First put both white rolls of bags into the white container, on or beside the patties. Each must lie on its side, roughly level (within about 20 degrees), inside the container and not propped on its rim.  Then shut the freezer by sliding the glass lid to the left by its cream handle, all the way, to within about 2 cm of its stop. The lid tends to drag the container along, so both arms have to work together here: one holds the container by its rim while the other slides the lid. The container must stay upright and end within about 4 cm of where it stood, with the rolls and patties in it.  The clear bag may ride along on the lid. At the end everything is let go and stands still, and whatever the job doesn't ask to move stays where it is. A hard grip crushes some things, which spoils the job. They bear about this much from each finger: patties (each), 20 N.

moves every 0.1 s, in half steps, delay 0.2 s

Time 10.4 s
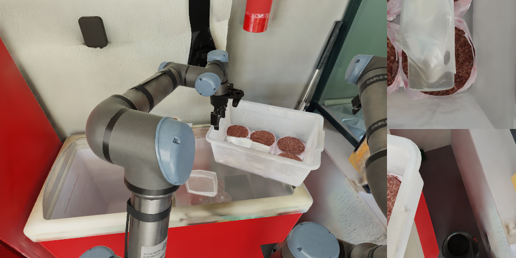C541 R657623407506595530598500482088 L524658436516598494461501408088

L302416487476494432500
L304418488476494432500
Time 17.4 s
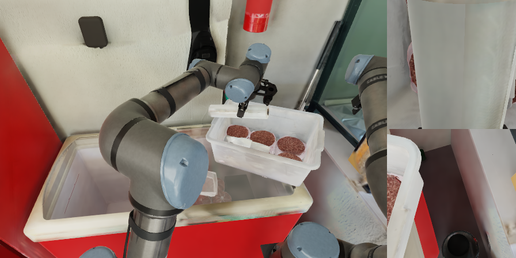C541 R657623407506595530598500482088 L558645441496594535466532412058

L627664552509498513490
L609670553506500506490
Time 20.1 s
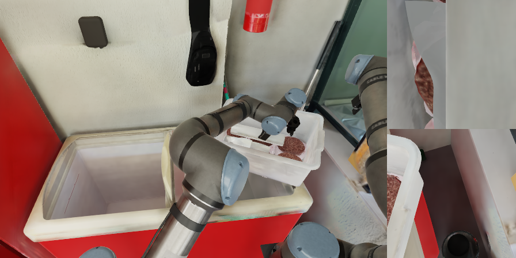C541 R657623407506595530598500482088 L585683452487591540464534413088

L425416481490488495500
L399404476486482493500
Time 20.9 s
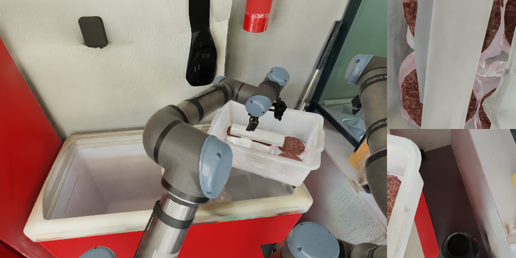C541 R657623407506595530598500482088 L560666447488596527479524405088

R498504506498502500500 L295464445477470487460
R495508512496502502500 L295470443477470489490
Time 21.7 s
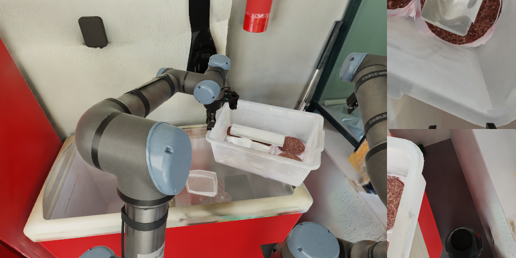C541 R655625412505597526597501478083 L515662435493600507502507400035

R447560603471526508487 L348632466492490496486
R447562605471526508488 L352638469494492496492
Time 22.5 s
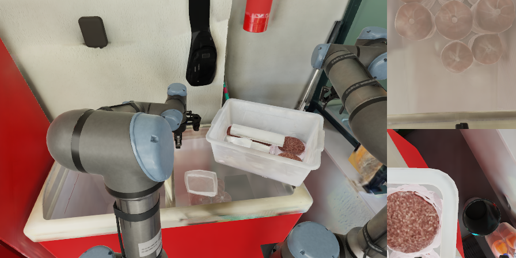C541 R644639434501600503591500459061 L480691428496600500510500401000

R493506512 L486516495
R496504506 L492508497
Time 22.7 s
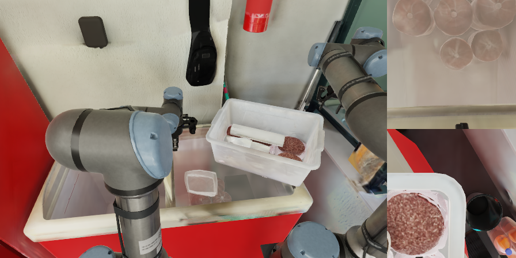C541 R643640436500600501590500457060 L478693428496600500511500401000

R498502504 L496504500
hold
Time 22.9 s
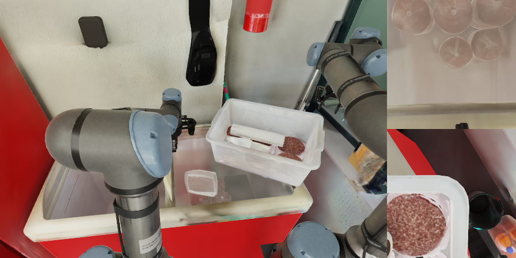C541 R643640436500600500590500457060 L477694428496600500511500401000

hold
hold
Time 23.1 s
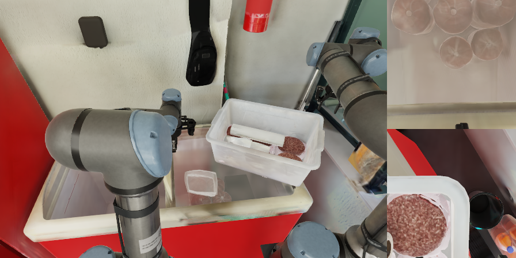C541 R643640437500600500590500456060 L477694427496600500511500401000

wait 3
R500516498 L500504500
R500534498 L500510500
R502576498 L500522500
R502612498 L500534498
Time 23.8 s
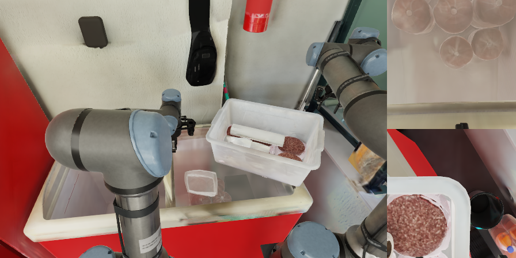C541 R643641437500600500590500456060 L477694428496600500511500401000

R502630498 L500546498
R502638498 L500558498
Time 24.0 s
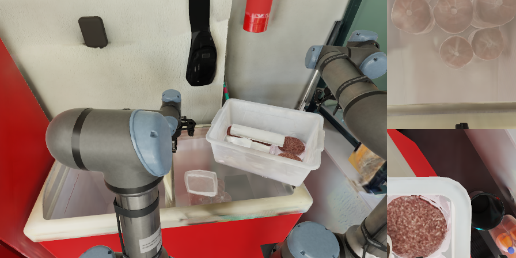C541 R643645437500600500590500456060 L477696428496600500511500401000

R502614496 L500564500
R502590496 L500570500
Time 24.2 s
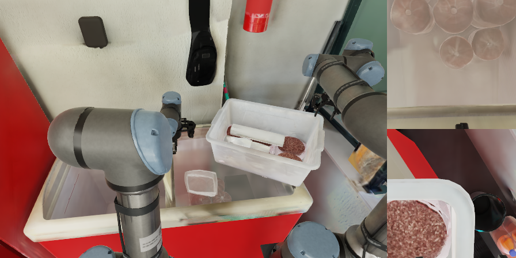C541 R643654437500600500590500456060 L477699427496600500511500401000

R502560496500500500460 L500566500
R502536498500500500460 L500562500
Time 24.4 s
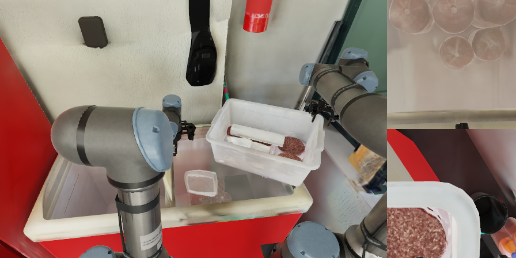C541 R643659437500600500590500457060 L477702427496600500511500401000

R502520498500500500460 L500550500
R502510498 L500540500
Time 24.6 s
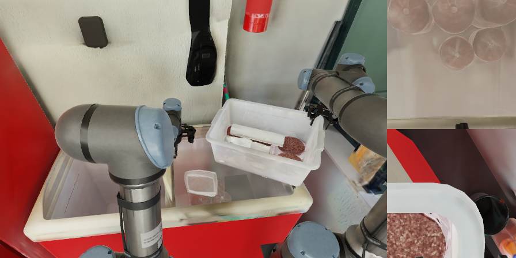C541 R643663437500600500590500457060 L477706427496600500511500401000

R502506498500500500460 L500526500
R500504498500500500469 L500516500
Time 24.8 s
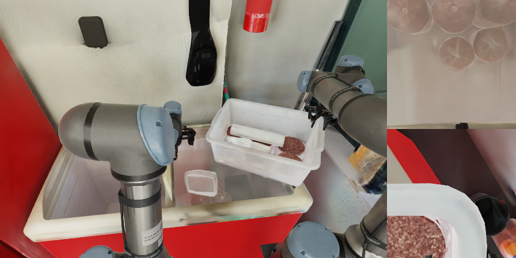C541 R643664437500600500590500457031 L477710427496600500511500401000

R500500496500498500481 L500508500
R502500496500500500480 L500504500
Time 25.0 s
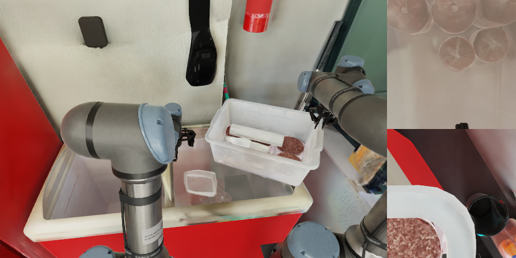C541 R643665437500600500590500456019 L477711427496600500511500401000

R502500496500500500481
R502500496
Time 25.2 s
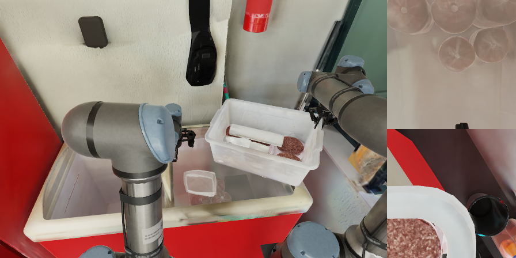C541 R643665437500600500590500457019 L477712427496600500511500401000

R502500496
R502500496
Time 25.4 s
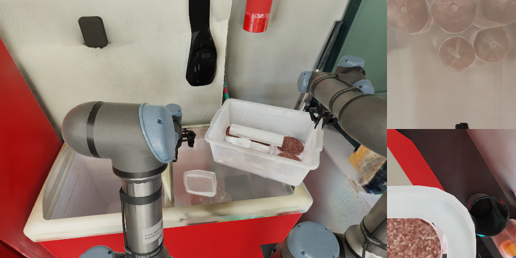C541 R643665437500600500590500457019 L476712427496600500511500401000

R502500496
R502500496
R502500496
R502500496
R502500496
R504500496 L498498500
R506502496500500502490 L496498500
R510504497498500504490 L490498499
R512506497 L486500499
R514508497498500506490 L470502496
R514510497 L456502495
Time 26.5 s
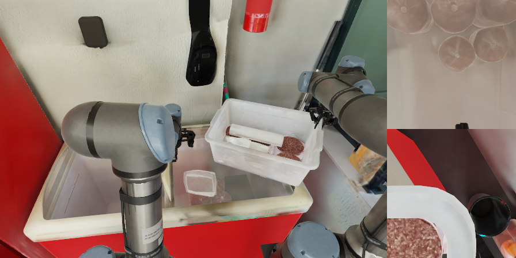C541 R644665437499600501590501457019 L476712427496600500511500401000

R510510497 L428500491500500502500
R508508497 L405500488498500504500
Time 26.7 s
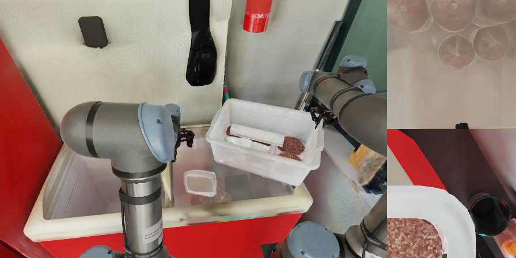C541 R644665437498600500590502457019 L474712427496600500511500401000

R508508497 L373500484497498508500
R506506496 L349500482497498510500
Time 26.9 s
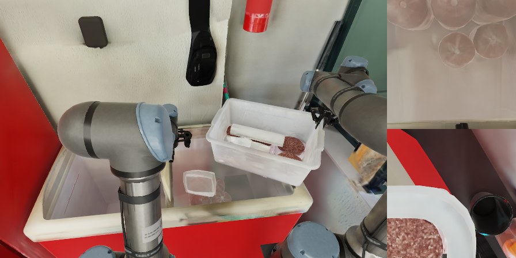C541 R645665437497600500590503457019 L470712427496600500511500401000

R506506496 L329502479499500512500
R504506496 L317502478499500512500
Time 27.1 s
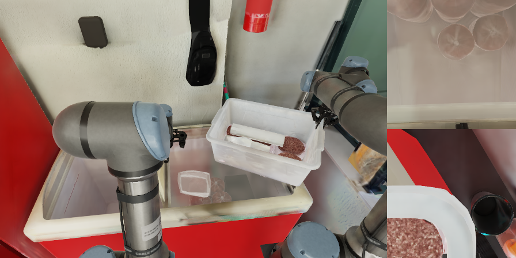C541 R645665437497600500590503457019 L462712426494600499511500401000

R504506496 L309500478499500514500
R504504496 L305500478499500514500
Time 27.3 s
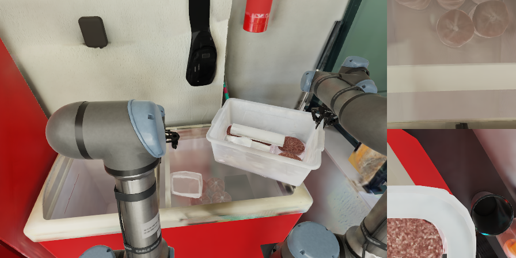C541 R645665437497600500590503457019 L452712425492600499511500401000

R504504496 L303500476499500514500
R504504496 L303500476499500514500
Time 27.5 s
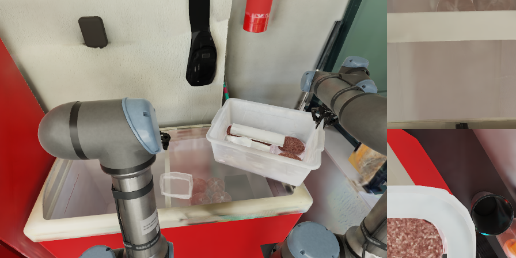C541 R645665437497600500590503457019 L440712423490599499511500401000

R504506496 L303500476499500514500
R504506496 L303500476497500514500
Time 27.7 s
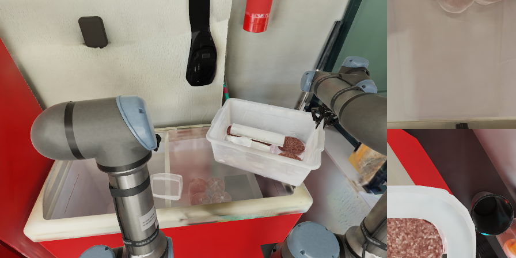C541 R645665437497600500590503457019 L431712423487599499511500401000

R504506496 L303500476497500514500
R504506496 L303500476497500514500
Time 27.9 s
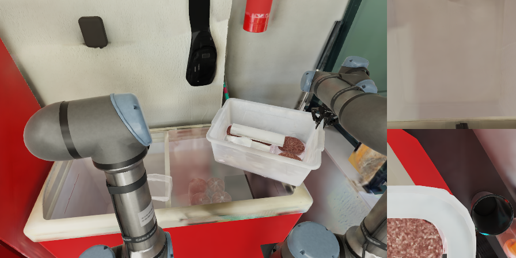C541 R645665437496600500590503457019 L417712421484599499511500401000

R504506496 L303502476497500514500
R504506496 L303502476497500514500
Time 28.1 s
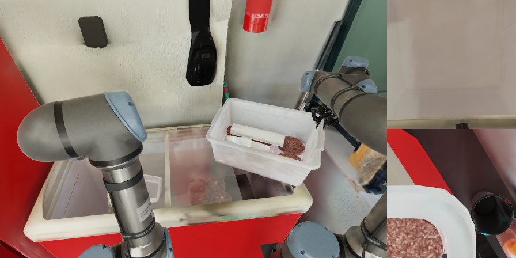C541 R645665437496600500590503457019 L405712420481598498511500401000

R504506496 L303502476499500514500
R504504496 L303502476499500514500
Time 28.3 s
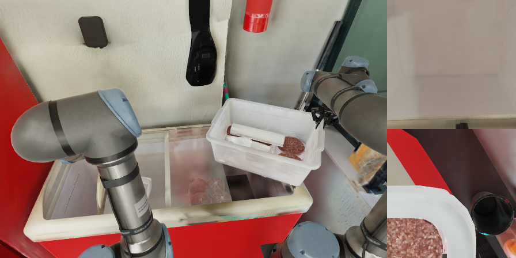C541 R645665437496600500590503457019 L393712418479598498511500401000

R502504496 L307502476499500512500
R500502496498500498490 L313502476499498512500
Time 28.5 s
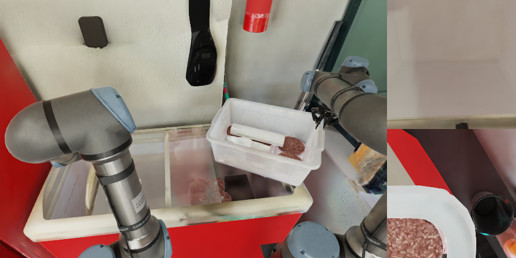C541 R645665437496600500590503457019 L382712417476597498511500401000

R496496496498500494490 L331502479497498510500
R490492493499500492490 L347502480497498510500
